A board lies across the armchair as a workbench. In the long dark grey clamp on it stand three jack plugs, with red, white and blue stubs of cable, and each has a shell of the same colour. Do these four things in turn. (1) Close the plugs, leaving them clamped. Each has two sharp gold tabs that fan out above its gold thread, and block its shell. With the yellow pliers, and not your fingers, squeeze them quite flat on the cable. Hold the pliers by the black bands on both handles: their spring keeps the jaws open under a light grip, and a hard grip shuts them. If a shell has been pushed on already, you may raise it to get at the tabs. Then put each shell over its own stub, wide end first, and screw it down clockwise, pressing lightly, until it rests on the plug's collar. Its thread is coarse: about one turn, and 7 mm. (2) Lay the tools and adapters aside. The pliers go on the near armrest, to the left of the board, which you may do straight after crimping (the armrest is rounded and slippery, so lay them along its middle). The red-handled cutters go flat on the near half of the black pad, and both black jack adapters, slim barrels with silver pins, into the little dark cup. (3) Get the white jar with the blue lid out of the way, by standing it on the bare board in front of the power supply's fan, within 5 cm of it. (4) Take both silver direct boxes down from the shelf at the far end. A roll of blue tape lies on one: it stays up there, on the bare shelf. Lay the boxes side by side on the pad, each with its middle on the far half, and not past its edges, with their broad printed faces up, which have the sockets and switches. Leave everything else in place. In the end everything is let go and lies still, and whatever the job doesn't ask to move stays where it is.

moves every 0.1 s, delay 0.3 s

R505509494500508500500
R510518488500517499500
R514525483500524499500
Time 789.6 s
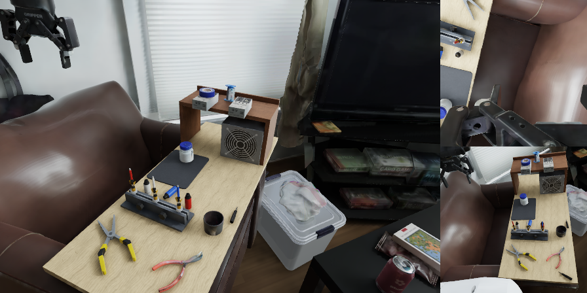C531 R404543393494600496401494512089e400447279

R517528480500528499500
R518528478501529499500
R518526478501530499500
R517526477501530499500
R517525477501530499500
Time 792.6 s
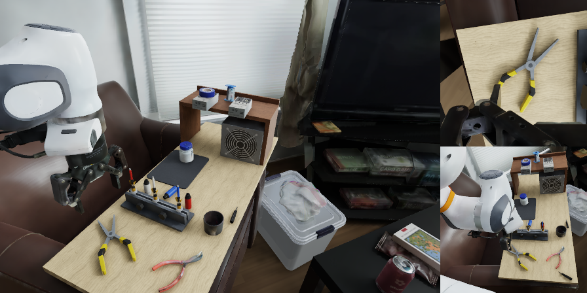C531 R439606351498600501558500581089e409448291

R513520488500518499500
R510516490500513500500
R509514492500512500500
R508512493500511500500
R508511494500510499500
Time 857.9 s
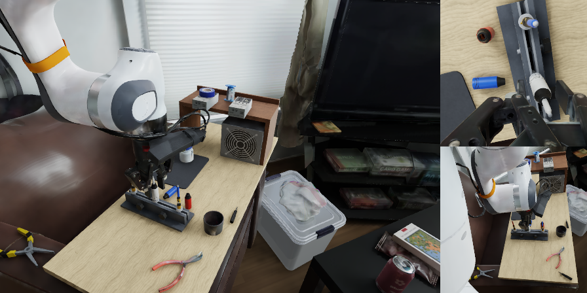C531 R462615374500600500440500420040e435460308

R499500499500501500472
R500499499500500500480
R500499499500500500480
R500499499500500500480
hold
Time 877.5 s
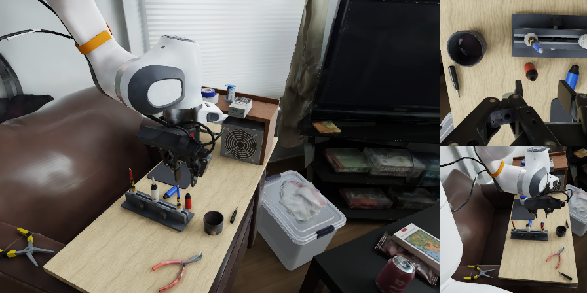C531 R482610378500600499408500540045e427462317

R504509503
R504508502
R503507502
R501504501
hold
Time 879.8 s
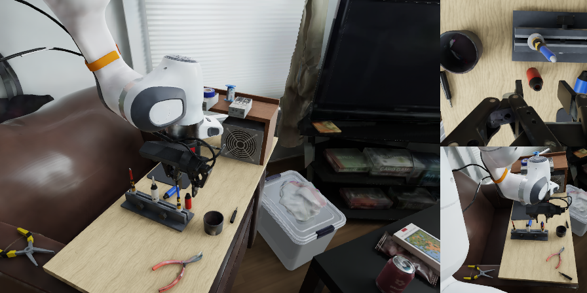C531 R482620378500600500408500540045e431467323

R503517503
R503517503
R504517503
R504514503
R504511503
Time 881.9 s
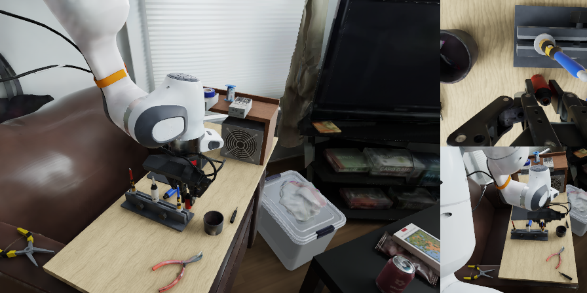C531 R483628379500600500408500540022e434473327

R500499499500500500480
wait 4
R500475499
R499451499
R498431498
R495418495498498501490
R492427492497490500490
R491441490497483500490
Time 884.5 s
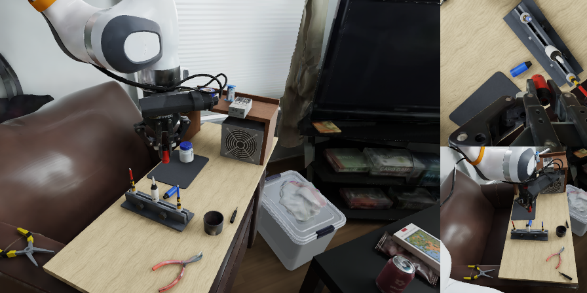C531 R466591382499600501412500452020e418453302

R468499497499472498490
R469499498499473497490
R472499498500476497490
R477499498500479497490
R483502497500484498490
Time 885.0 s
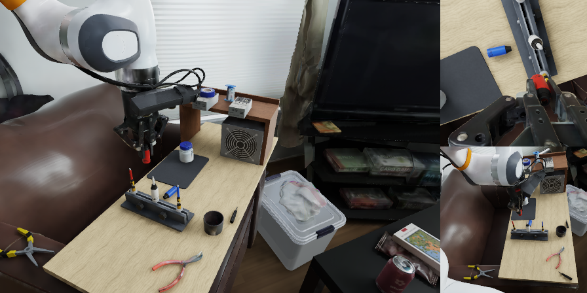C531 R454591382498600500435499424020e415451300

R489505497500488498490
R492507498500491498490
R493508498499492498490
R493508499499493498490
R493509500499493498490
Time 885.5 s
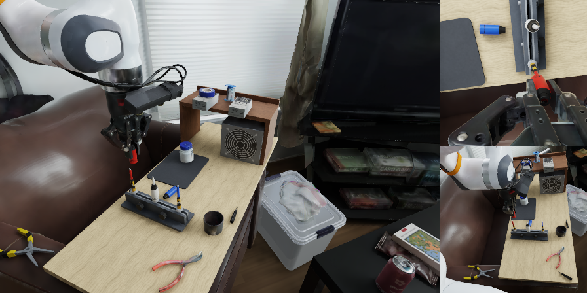C531 R448592382498600501451500413020e413451299

R494510501500494498490
R496509501499495498490
R497507501499497498490
R499506501499498498490
R499505501
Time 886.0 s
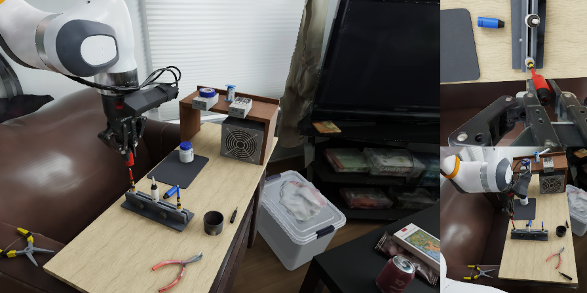C531 R445594382498600501457500410020e413451300

R500505501
R499505501
R499504501
R500503501
hold
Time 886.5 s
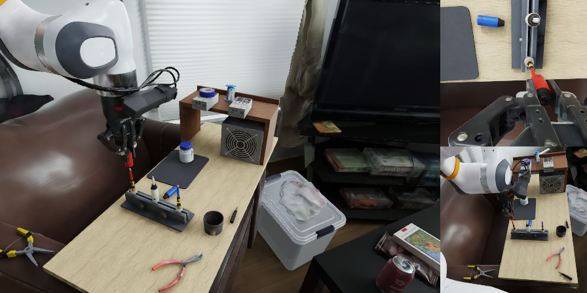C531 R445594382499600500459500409020e413451300

hold
hold
hold
hold
hold
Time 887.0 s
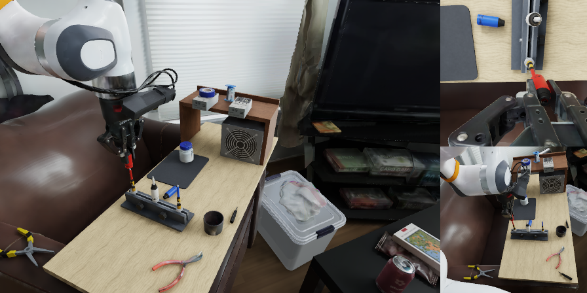C531 R445595382500600500459500409020e413451301

hold
R500499502
R500499502
R500502502
R499506501
R499509500
R500512501
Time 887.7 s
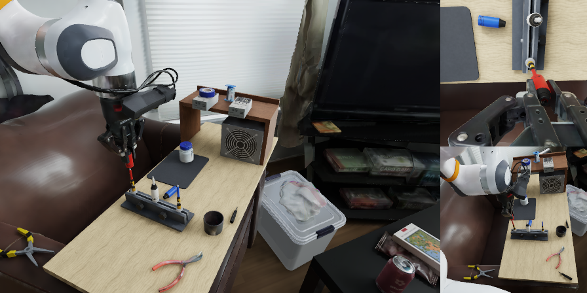C531 R445595382500600500458500409020e414452301

R500510501
R500507500
R500504501
hold
hold
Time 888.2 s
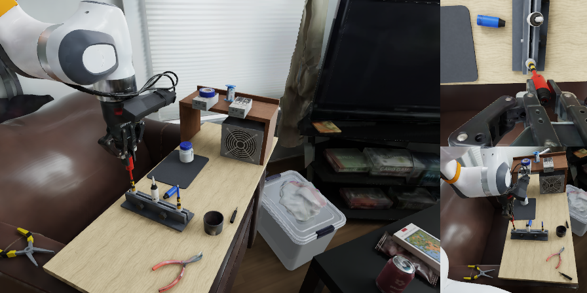C531 R445598382500600500458500409020e414452303

hold
hold
hold
hold
hold
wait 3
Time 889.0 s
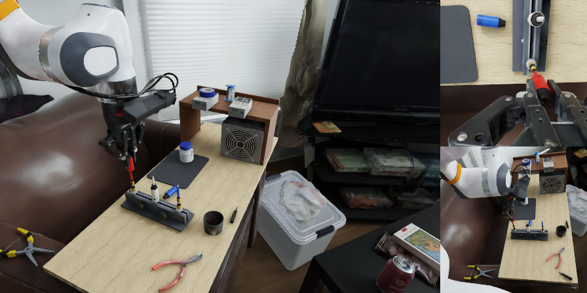C531 R445598383500600500458500409020e415453304

R500508499
R500517499
R499525499
R499530498
R499530498
R499528498
R500521499
R500517499
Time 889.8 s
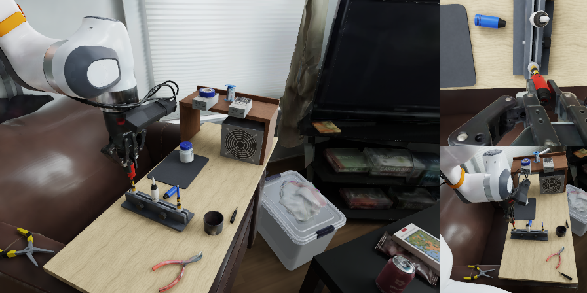C531 R445606383500600500458500409020e417455308

R501513500
R501512500
R501513500
R501514500
R501511500
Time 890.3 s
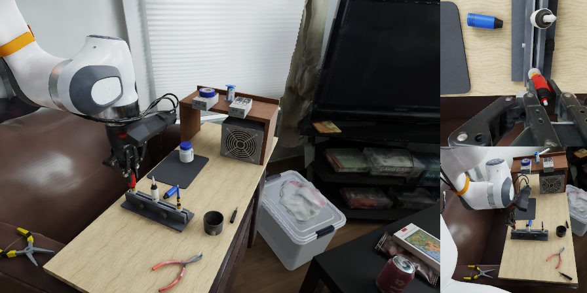C531 R445612382500600500458500409020e419458313

R501509500
R501506500500508500490
R501505499500516500490
R501505499500530500490
R501505499500541500490
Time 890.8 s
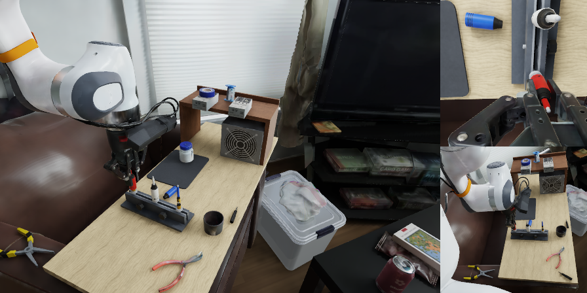C531 R445614382500600500457500410020e420459315

R501504499500556500490
R501504499500567501490
R500503499501574501490
R500503499501577501490
R500503498500578500490
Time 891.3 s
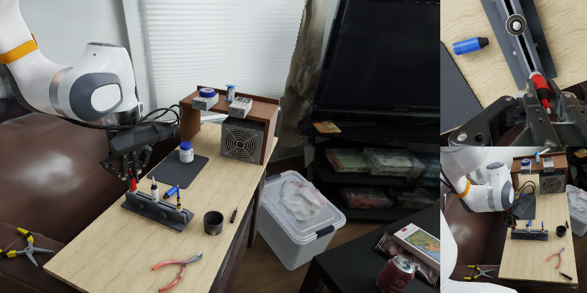C531 R445615382501600500416500445020e418459316

R500502498500579500490
R500502498500579500490
R500502498501579501490
R499502498501579501490
R499502498500579501490
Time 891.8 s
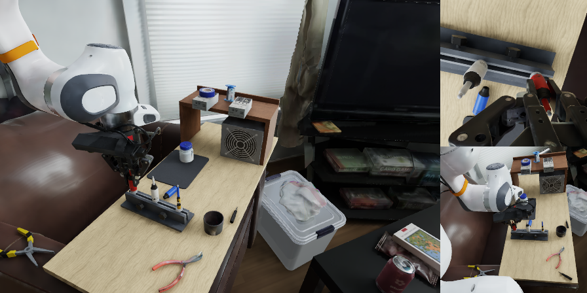C531 R445615382501600500409501541020e412460319

R499502499500580501490
R499502499500580502490
R499502499500580502490
R499502499500579502490
R499502499500579502490
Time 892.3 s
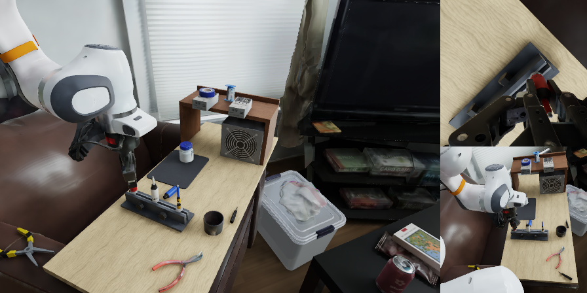C531 R445615382502600501487500599020e406461321

R499502499500580503490
R499502499500580503490
R499502499500580503490e476509508
R499502500500568503490e478508508
R499502500500557502490
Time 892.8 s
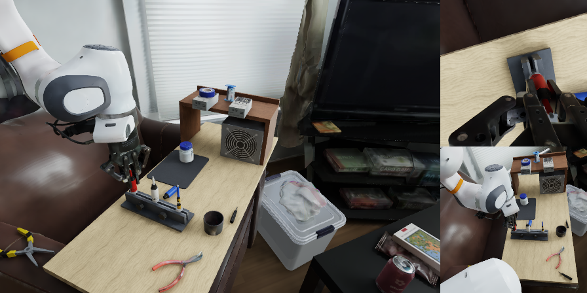C531 R445616382502600501577498563020e399462323

R499501500500537502490
R499501500500521502490
R499501500500511503490
R499501500500506503490
R499501500500504503490
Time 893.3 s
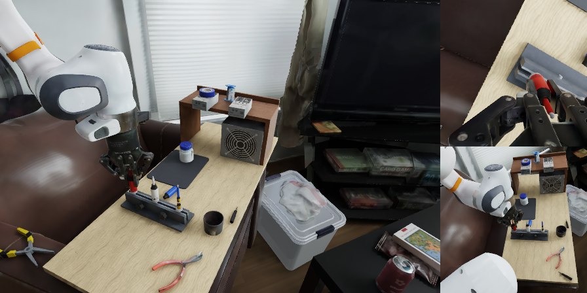C531 R445616382503600500600497504020e394464324

R499501500500503503520
R499501500500502503520
R499501500500501502520
R497501499499499501513
R496501498499498501505
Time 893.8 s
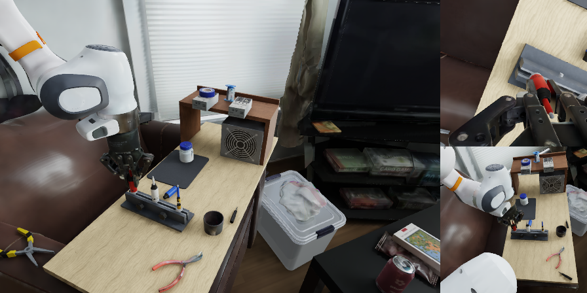C531 R445616382501600500600499498026e393465325

R497500498
R498499498
R499499498
R499499498
R499499499
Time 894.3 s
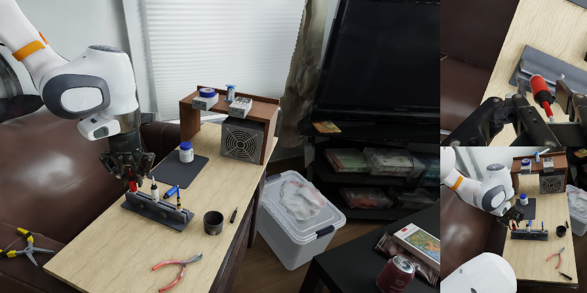C531 R444616382500600500600500498040e393465325

R499499499
hold
R500498498500492500500
R501497498500484500500
R501497498500470500500
R501497498500460500500
R501497498501445501500
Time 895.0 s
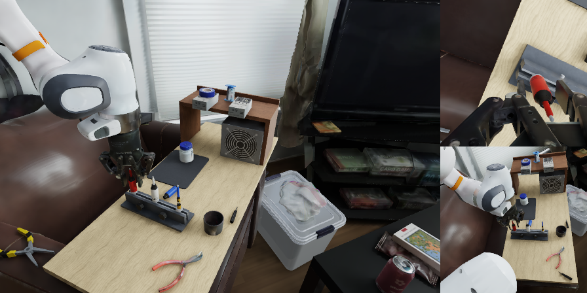C531 R445616382500600500600500505040e393465325

R501497499501434501500
R502496500502427501500
R502494500502424501500
R501494501503423500500
R501494501503422500500
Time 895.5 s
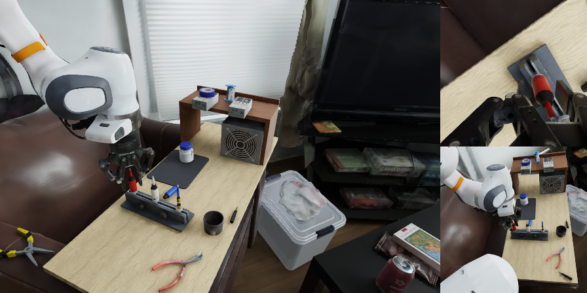C531 R445617381499600497574502568040e397464325

R501494501503421500500
R501495500503421500500
R501495500503421500500
R501495500503421500500
R501495501503421500500
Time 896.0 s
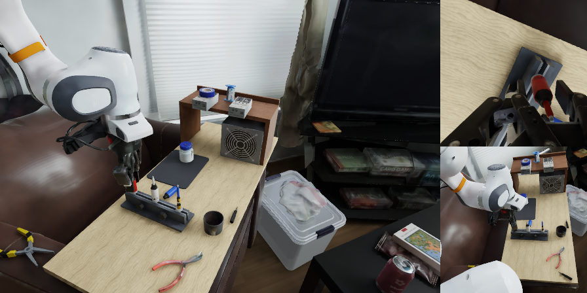C531 R445617382499600497492503600040e404463323

R501494501503421500500
R501494502503433499500
R501495502503444499500
R500495502503464499500
R499496502503480499500
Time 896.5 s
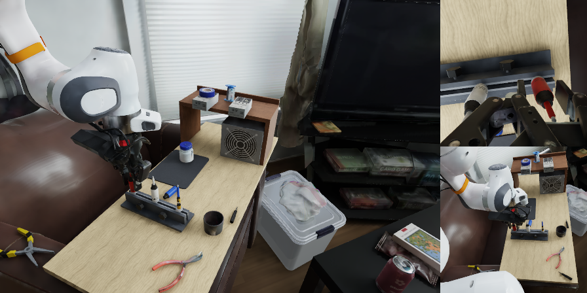C531 R445617381499600497408500539040e411461321

R500496502503490499500
R500496502503495498500
R500495502503497498500
R501495502503498498500
R500496501503499499500
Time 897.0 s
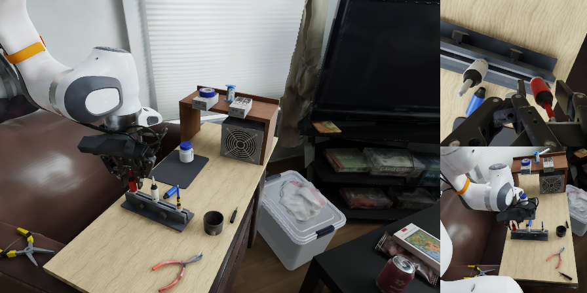C531 R445617381498600497401499511040e414461320

R500497500
hold
hold
hold
hold
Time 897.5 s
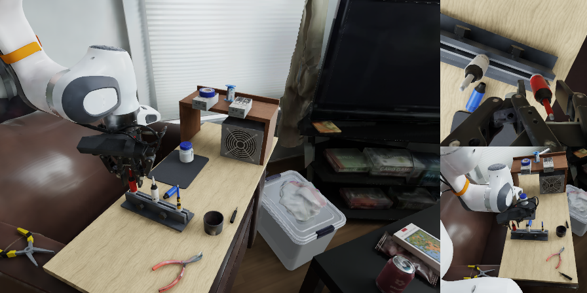C531 R445616382500600500400500508040e414460319

hold
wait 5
R500501501500500500480
R500501501500500500480
R500501501500500500482
R500501501500500500492
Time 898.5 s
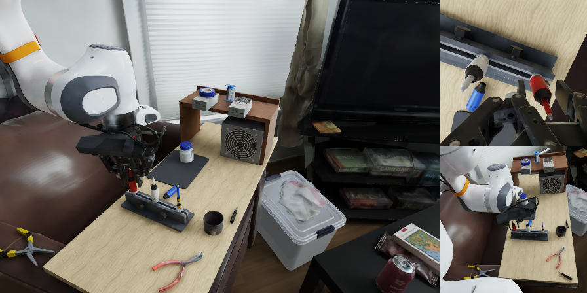C531 R445615382500600500400500509038e415460318

hold
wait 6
R501501501500507500500
R501501501500514500500
R501501501500527500500
R501501501500537500500
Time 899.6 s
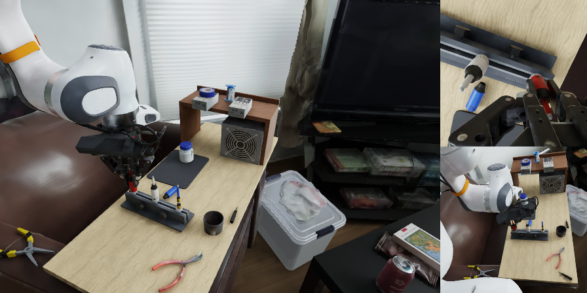C531 R445615382500600500400500509020e414460318

R501501501500548500500
R501501501500554500500
R501501501499559500500
R502501501499561500500
R502501501499562500500
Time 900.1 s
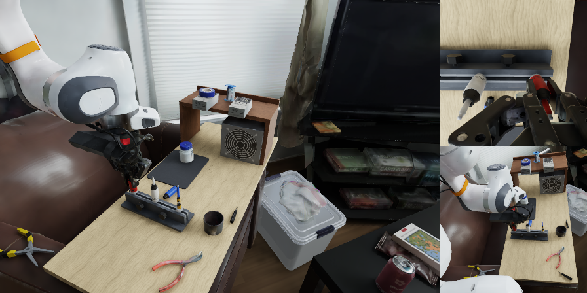C531 R445616382500600500416500554020e412460319

R502501500499562500500
R502502500499562501500
R502502499499562501500
R500502499499562502500
R499502499499563502500
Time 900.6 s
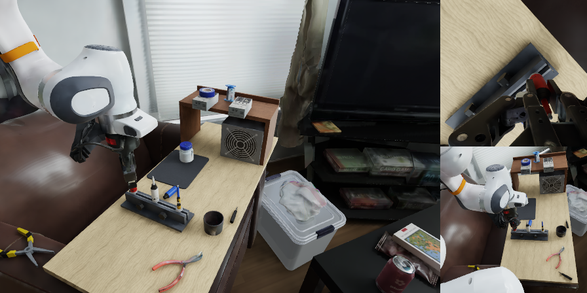C531 R445616382501600501479499598020e407461321

R498501499499555502500
R496501500499547503500
R495500501499530503500
R494499502499517503500
R495498503499508503500
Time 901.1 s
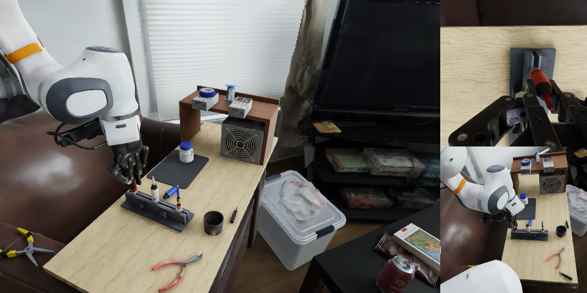C531 R446616381502600501550498586020e402462323

R494498503499505503500
R494498503499503503500
R494498503499502503500
R495498503
R497499502
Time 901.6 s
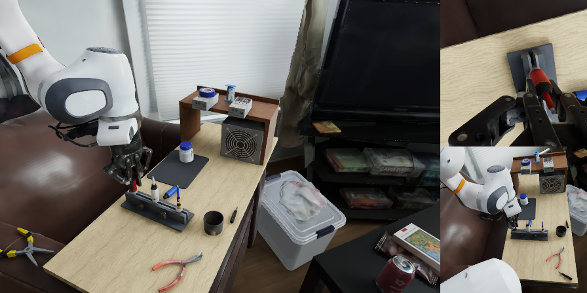C531 R446617381502600500562499578020e401463323

hold
hold
hold
hold
R500500500500499500525
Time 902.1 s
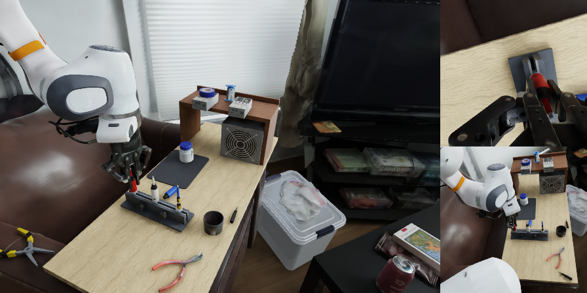C531 R445616382500600499563501578020e400463323

R500500500500499500525
R500500499500499500523
R500501498500499500514
R500501498500499500505
hold
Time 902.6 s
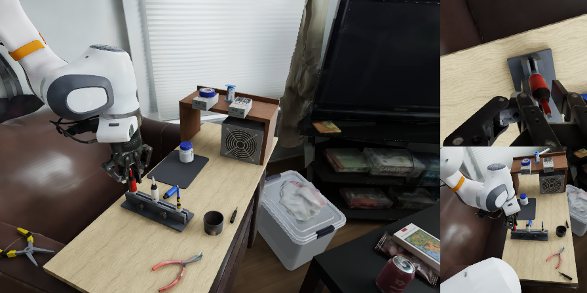C531 R445616382500600500563501578040e400463323

hold
hold
hold
hold
hold
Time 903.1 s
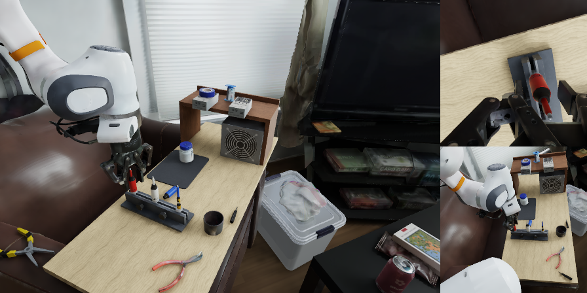C531 R445616382500600499562501578045e400463323

hold
R500475499
R500451499
R501430500
R498418500
R497436498501493502500
R499459495501485502500
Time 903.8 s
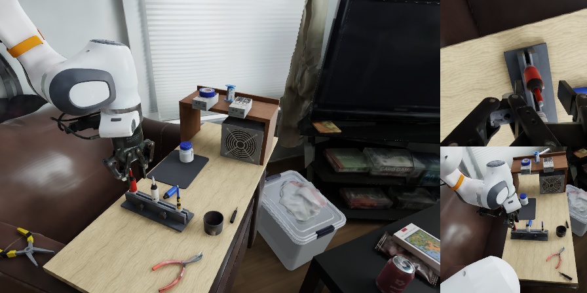C531 R448608383503600499561499579045e400460319

R504482495501479500500
R509495496500474498500
R515502499499472497500
R521503503499472496500
R525504506500472495500
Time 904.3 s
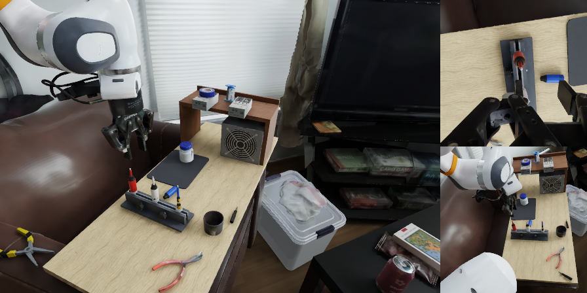C531 R449592384501600501546498589045e405452305

R527505510501472495500
R527506512501471495500
R526506513501471495500
R526506513501472495500
R525507513501472495500
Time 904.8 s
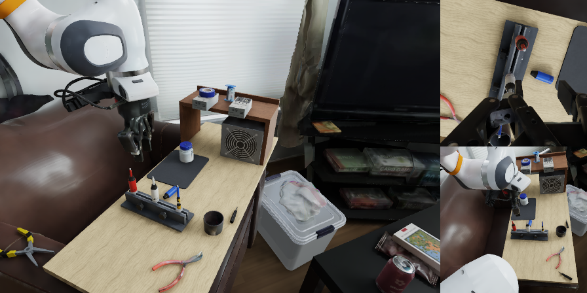C531 R456593384503600502511498599045e406453307

R523508513501472495500
R521510512501472495500
R518513511501472495500
R516515511501472496500
R513517510501472496500
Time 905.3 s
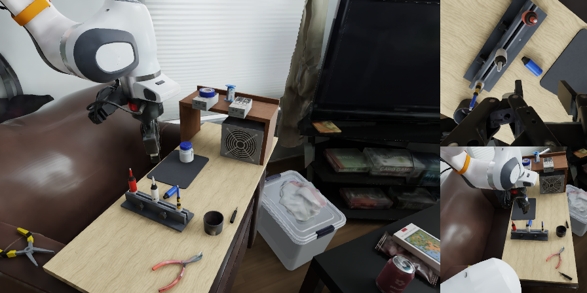C531 R463595387505600504478497598045e407455311

R511519509502472496500
R509521508502472495500
R507522507502472495500
R506523506502472495500
R505523505502472496500
